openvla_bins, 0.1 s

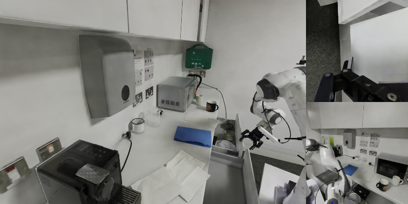R 686 326 1110, -63 75 20, -75 -65 13, 88. Camera 601, -1 -93 -36

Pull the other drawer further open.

129 128 127 128 128 128 255
